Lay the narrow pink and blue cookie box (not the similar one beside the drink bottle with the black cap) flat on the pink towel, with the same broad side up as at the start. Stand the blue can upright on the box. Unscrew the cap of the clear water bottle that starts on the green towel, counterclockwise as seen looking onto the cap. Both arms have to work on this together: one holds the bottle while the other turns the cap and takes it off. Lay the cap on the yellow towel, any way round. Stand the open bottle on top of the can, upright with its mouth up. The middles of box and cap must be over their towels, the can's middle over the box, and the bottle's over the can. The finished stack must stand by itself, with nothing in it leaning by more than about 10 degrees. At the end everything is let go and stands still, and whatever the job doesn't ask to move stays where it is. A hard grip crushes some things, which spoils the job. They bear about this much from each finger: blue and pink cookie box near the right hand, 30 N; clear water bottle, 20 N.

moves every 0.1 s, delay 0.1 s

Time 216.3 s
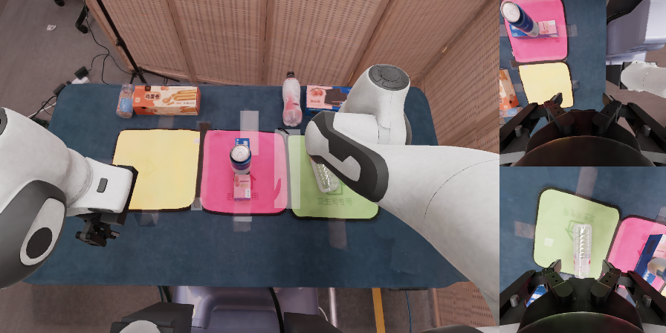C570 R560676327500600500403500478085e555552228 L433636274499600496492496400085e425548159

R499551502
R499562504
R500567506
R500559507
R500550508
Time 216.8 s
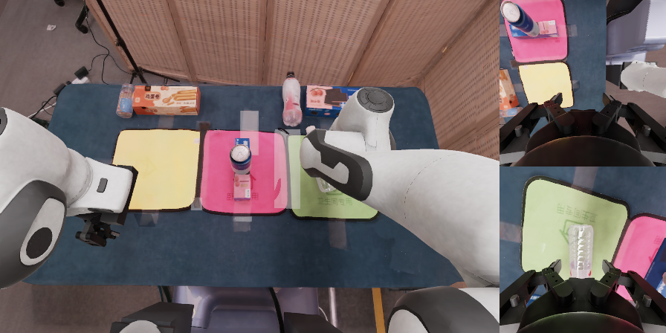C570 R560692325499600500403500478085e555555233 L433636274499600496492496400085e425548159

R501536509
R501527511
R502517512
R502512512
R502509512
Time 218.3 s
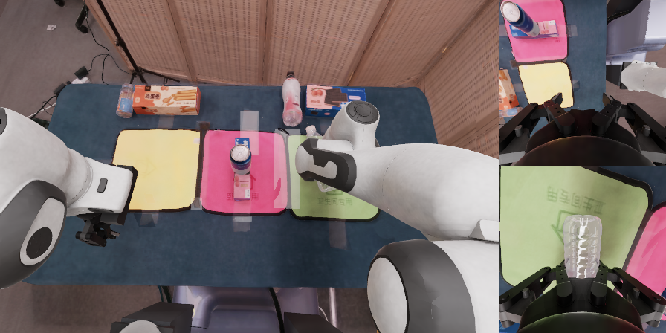C570 R560704327500600500403500478050e556562242 L433636274499600496492496400085e425548159

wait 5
R500493499
R500486499
R500471499501499500500
R500455499
R500442497506495502500
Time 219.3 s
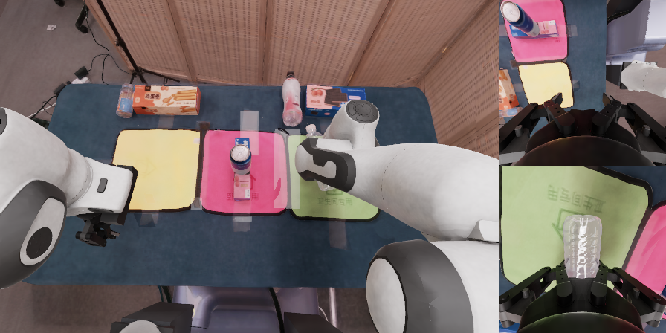C570 R560703328500600501403500478050e556562241 L433636274499600496492496400085e425548159

R499433494510492504500
R499437489513490505500
R499445484514489506500
R500459481512491505500
R500470481509492504500
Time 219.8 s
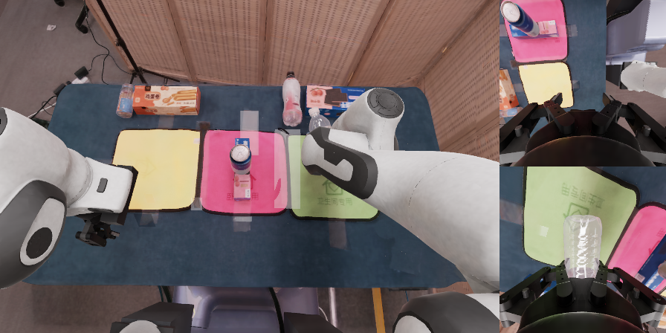C570 R560684332495599515405500470050e556554231 L433636274499600496492496400085e425548159

R499481483506495502500
R499487486503496501500
R498491488502497501500
R498492489
R499492490
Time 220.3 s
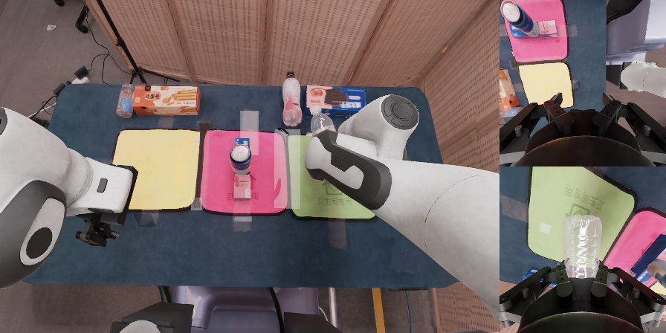C570 R560680330493598520406500466050e556550225 L433636274499600496492496400085e425548159

R499492490
R500492490
R500493492
R500495495
R499498498
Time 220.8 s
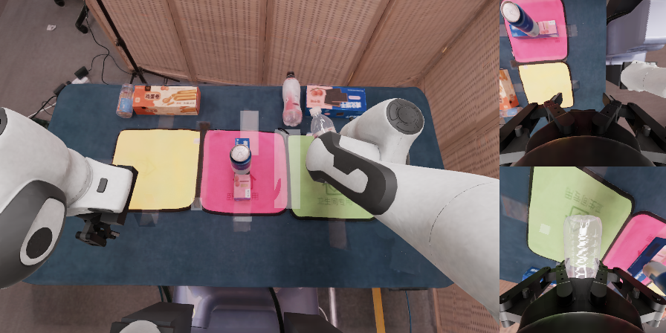C570 R560678328492597521407500464050e557549223 L433636274499600496492496400085e425548159

hold
R499503502
R500503502
R500503503
R500503503
R500503503
R500503503
R500503503
R500503503
R500502503
R500501503
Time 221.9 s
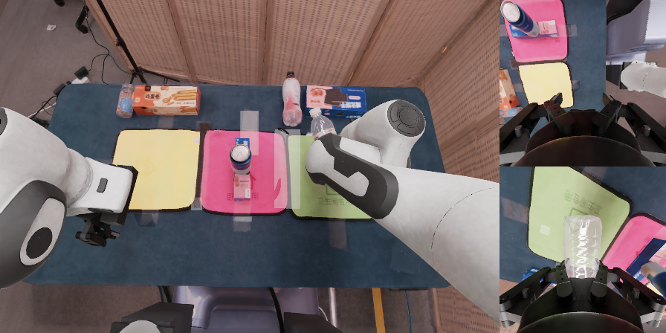C570 R559678327492597521407500464050e556548222 L433636274499600496492496400085e425548159

R500500504
R500500503
R500499503
R500500501
hold
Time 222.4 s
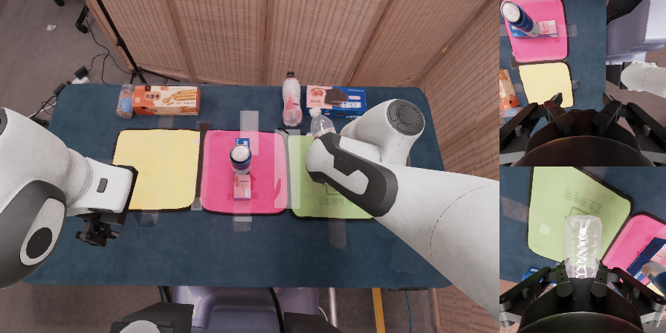C570 R560678328492597521407500464050e557549222 L433636274499600496492496400085e425548159

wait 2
R497492500504497502500
R494485500508493505500
R489475499514488508500
R491475495513489507500
R491468489515487507500
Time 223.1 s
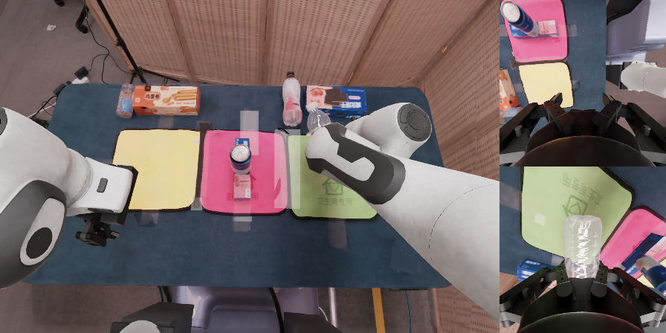C570 R557675331483594529409496458050e557549222 L433636274499600496492496400085e425548159

R493470486512490505500
R487465485515487507500 L506494505500503500500
R488470485512489506500 L506494505
R480464485515484509500 L511487509500506500500
R470459485518481514500 L524473520500512500492
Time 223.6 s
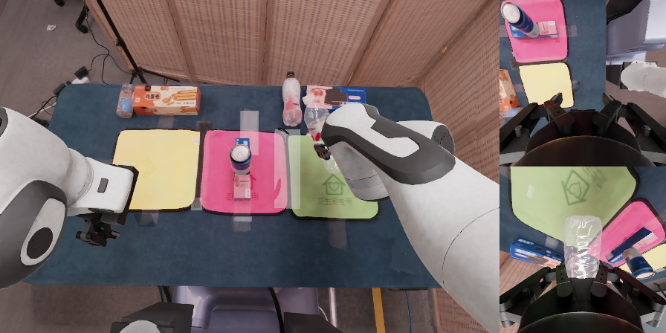C570 R552666331468585543417496445050e556546216 L433636274499600496491496401085e424548160

R462453486522478518500 L536459530500517499492
R453451485523478520500 L548447540500522499485
R447453485523478521500 L555441547499525499493
R438457483522478523500 L560441552498527499486
R433460483521478524500 L561442554497527498493
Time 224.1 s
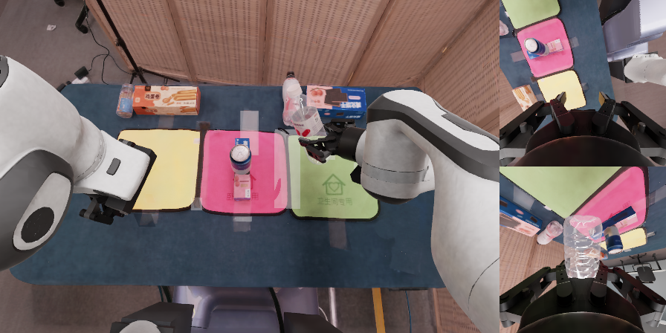C570 R533650331433555550438496422050e555544210 L447617284497600501465500406070e423545167

R427466483520478526500 L563446556496528498487
R424472484519478527500 L565449558496528498494
R424485487515480525500 L570458561496529498490
R425497490512482524500 L574465563496530498500
R434504494509485520500 L574479562496529498495
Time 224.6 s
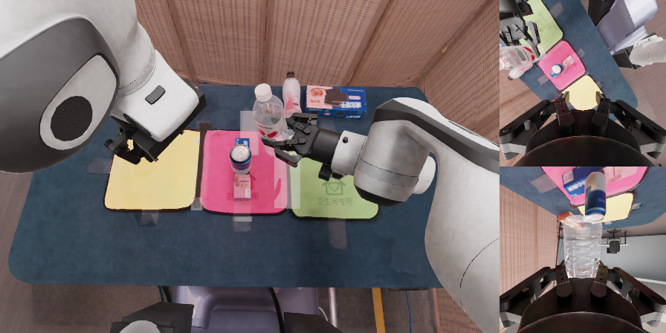C570 R506639325410518539461499408050e556546215 L468598302498600502435500424053e427541188

R443506498507487518500 L572489561496528498500
R461506500505490513500 L563499554497523498500
R474506501504493510500 L555503548497520499500
R486501501503496507500 L541504536498515499500
R493497499502497505500 L530501528498512499500
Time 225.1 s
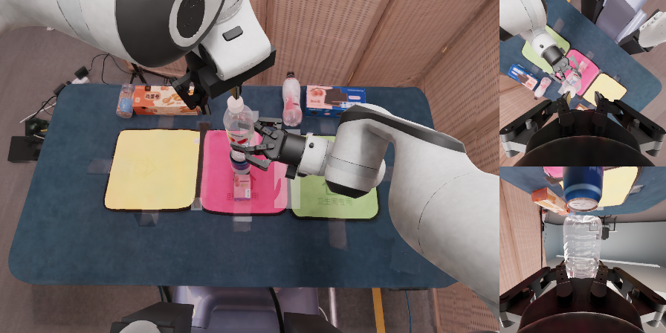C570 R491644325404503529471500404050e559552227 L488598318499600501417500444052e435542209

R495493498501498503500 L518498518499508500500
R496491496501498502500 L511495511500505500500
R496491496501498502500 L507494507500503500500
R496492495501498502500 L506495505
R496493495 L506496504
